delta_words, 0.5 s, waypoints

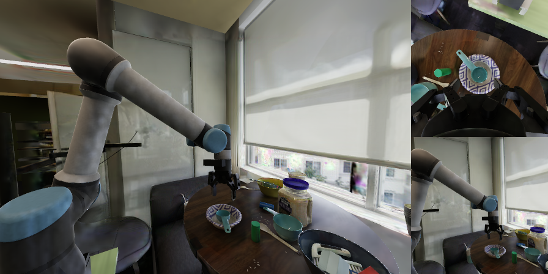R 72 291 563, 0 98 -18, -78 11 62, 85. Camera 401, 0 7 100, 100 1 0

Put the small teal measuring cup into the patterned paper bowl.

R right 1 up 20 near 1 tipaway 0 open 1
